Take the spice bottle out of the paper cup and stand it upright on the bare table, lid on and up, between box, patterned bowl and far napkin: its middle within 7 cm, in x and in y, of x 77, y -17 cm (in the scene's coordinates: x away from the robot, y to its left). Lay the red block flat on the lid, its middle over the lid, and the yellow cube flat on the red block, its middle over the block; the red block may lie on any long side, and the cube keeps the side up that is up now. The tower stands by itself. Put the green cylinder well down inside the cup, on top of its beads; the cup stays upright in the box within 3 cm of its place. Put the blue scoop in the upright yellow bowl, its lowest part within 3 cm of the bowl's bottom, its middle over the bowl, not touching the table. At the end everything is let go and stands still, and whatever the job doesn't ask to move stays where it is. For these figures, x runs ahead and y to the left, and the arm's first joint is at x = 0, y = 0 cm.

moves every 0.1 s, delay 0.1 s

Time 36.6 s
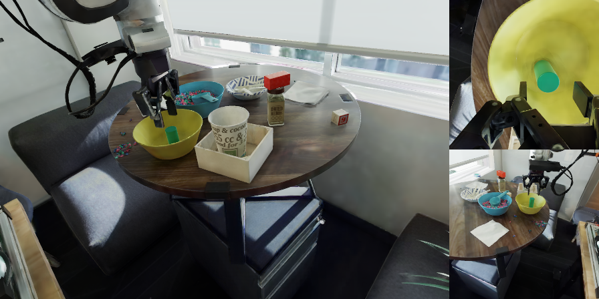C536 R458574384498600499534502594055e376452320

R502522501
R502516501
R502510501502500498500
R502506501503500498500
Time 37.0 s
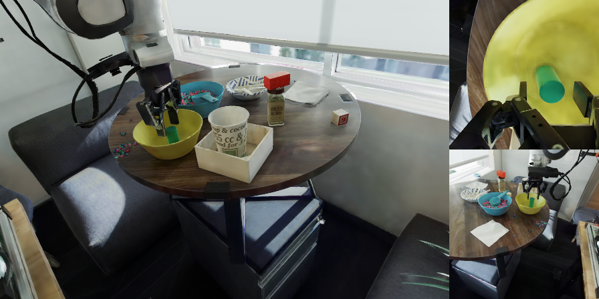C536 R458579384498600498534503594055e377452324

R502504501503499498500
R502503501502499498500
R502504500502499498460
R502504500502500498460
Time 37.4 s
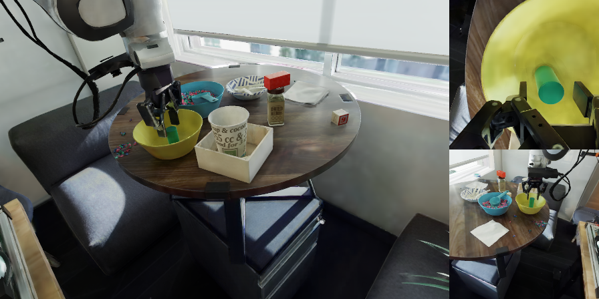C536 R458580384498600498534502594054e377452324

R501504500502500498460
R500503499501500499460
R500501499501500500467
R500500499500500500471
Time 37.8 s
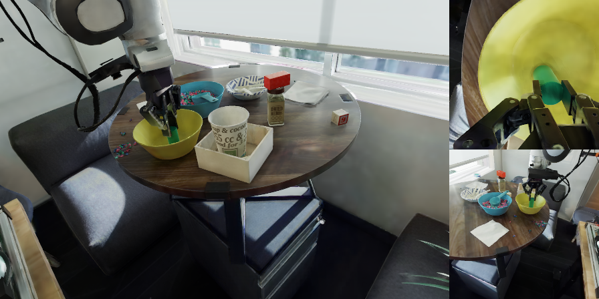C536 R458581384500600500534500594028e377452324

R500500499500500500471
R499500499500500500471
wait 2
R499494499
R499489499
R500472499500501500490
R501455498500503500490
R507433495500506500490
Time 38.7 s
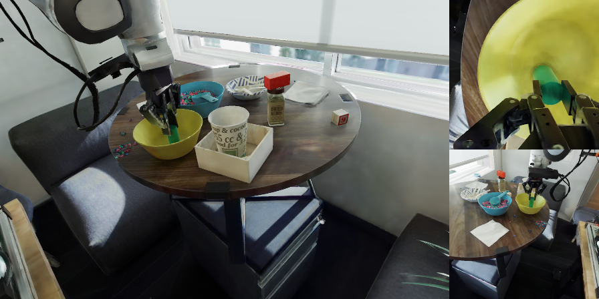C536 R459579385500600501534499594028e377452322

R515416493499509500490
R530413487499511500490
R542417483499513500490
R554437478498514501490
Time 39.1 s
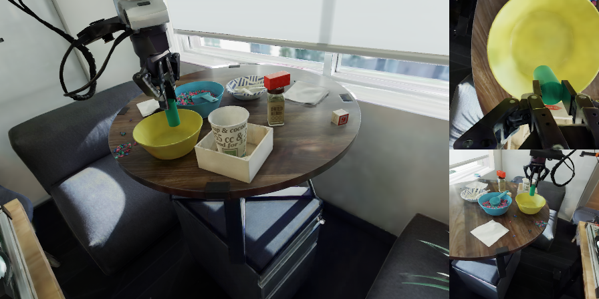C536 R463559383500600504540496592028e374451314

R561455477497515501490
R561473480496514502490
R560485484496512503490
R554495488496510503490
